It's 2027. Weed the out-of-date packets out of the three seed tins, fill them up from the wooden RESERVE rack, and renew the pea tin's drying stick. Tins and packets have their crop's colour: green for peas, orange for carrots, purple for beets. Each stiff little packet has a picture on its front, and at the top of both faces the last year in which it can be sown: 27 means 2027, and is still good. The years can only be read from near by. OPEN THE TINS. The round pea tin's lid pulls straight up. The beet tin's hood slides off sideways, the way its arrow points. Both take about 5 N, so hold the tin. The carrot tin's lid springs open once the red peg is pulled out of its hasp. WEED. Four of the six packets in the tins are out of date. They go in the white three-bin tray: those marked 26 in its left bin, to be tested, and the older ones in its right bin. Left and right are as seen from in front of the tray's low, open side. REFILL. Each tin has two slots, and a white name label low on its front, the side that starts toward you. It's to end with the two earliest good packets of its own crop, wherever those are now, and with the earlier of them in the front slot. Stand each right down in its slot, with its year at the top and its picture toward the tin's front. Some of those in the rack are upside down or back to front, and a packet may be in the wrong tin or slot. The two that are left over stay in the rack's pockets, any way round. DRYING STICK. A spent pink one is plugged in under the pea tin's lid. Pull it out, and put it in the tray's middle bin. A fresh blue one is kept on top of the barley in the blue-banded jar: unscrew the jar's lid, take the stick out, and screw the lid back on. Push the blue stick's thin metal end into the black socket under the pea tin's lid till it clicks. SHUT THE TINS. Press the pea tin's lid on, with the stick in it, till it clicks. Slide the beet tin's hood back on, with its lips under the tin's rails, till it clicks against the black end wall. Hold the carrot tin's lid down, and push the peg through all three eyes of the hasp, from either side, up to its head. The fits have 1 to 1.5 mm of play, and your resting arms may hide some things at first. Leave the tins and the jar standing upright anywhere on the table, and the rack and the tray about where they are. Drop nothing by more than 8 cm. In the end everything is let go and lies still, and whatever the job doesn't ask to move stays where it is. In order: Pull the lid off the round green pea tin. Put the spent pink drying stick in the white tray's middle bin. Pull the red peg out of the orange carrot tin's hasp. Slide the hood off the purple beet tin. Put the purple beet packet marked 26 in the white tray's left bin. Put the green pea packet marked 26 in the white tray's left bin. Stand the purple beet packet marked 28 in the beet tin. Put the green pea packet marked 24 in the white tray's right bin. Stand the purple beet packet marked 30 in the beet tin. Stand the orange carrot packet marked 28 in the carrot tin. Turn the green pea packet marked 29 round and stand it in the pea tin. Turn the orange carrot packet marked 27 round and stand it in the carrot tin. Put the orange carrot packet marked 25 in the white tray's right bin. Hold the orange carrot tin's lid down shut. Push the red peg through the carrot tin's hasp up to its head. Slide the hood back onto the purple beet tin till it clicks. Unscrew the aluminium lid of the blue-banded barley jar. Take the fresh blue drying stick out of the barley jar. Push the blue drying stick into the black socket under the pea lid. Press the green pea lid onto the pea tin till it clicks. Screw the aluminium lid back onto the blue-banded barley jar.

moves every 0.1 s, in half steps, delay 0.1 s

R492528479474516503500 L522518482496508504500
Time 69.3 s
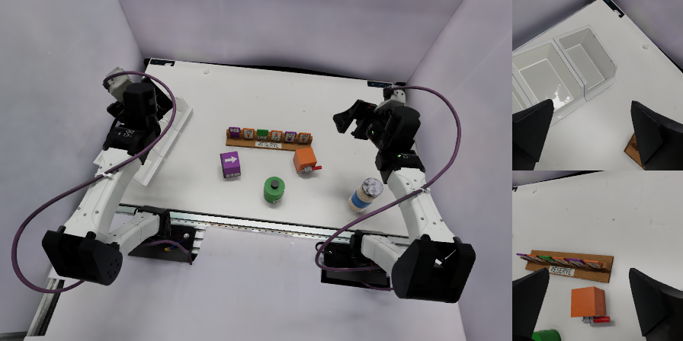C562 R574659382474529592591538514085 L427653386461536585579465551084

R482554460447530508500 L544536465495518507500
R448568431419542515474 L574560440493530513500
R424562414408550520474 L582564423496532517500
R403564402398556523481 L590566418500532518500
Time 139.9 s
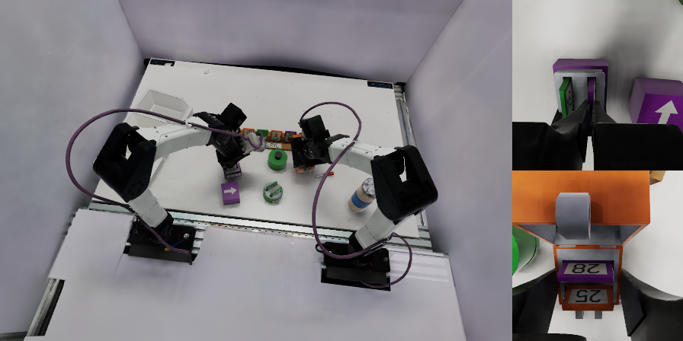C562 R550713374491587549598501517060 L487704364534594507525498403005

R496484440500532498490 L483380496502496500495
R491486439500524498490 L467388492504492500495
R495492458500516500490 L435404479502484502495
R499500474502512500490 L416412471500480504495
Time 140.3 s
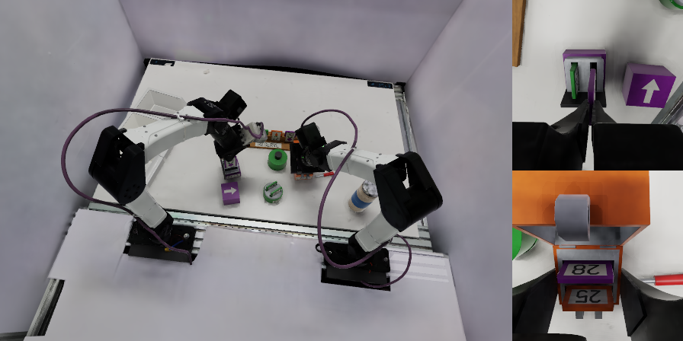C562 R548714366496587549600500508060 L486691363534594508526498403005

R505500487502510500490 L383408464498470504495
R505500489502508498490 L365404456499464506495
R503500490500506498490 L349404458503458506495
R503500490500506498490 L343408459505454506495
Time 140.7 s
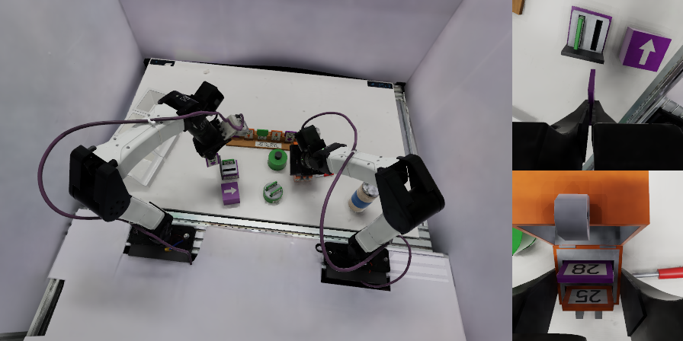C562 R548713366496587550600501506060 L471681360532594511540497408005

R503500490500506498490 L340428471506454503495
R503500490500506498490 L339444481508456503495
R503500490 L345472497508454503495
R503500490 L352488510508454501495
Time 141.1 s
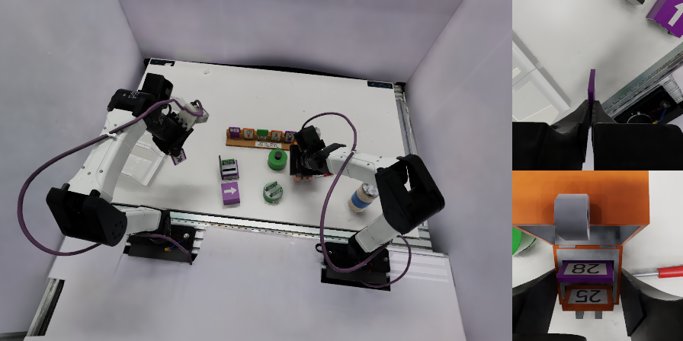C562 R548713366498586551600500504060 L442672357525594524570500428005

R503500490 L355512532512454501495
R503500492 L350530546512452501495
R503500494 L361554555510460499495
R502500496 L370566560508466499495
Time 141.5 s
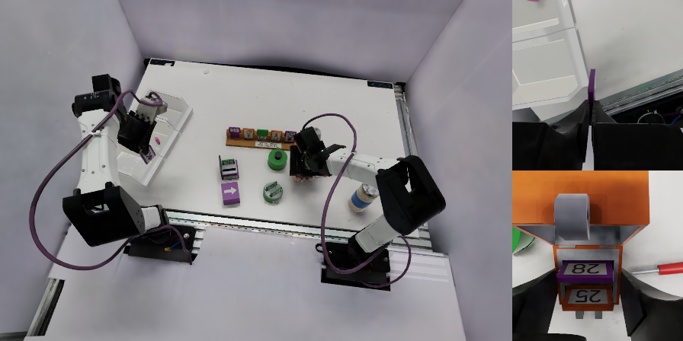C562 R548713365498586551600500503060 L419676361517593532589499455005

R502500496 L399558553508478501495
R502500496 L422542543508484503495
L453518529511494505495
L474502519511500505495
